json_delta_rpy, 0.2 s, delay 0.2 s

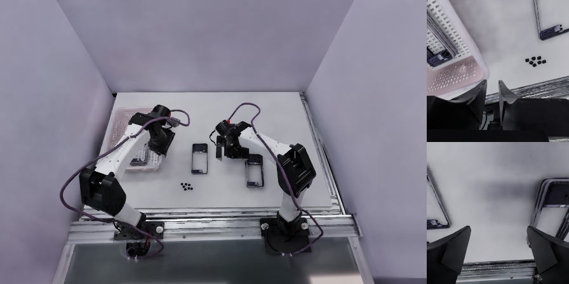R 293 -96 78, 27 -4 -96, -7 -100 2, 91. L 282 204 160, 23 -7 -97, -38 -93 -2, 21. Camera -158 5 961, 52 -2 -85, -3 -100 1

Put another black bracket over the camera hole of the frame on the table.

{"right": {"position": {"x": -9.2, "y": -33.7, "z": -5.4}, "rotation": {"roll": 0.0, "pitch": -0.1, "yaw": -1.0}, "grip": 1.00}, "left": {"position": {"x": -30.2, "y": -36.5, "z": -16.5}, "rotation": {"roll": -0.1, "pitch": -0.1, "yaw": -13.9}, "grip": 0.21}}
